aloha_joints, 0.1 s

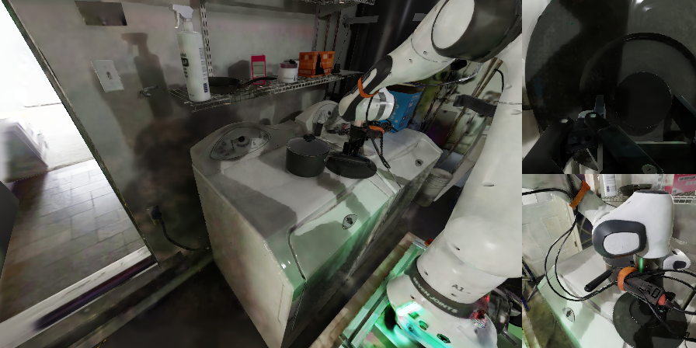R joints -7 15 -30 -124 5 140 -40, 455 -344 36, 1 -5 -100, -2 100 -5, 67. Camera 78 476 493, 65 -49 -58, -59 -81 1
[-0.125, 0.257, -0.516, -2.172, 0.096, 2.446, -0.691, 0.75]

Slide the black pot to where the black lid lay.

[-0.127, 0.251, -0.513, -2.182, 0.104, 2.437, -0.695, 0.80]
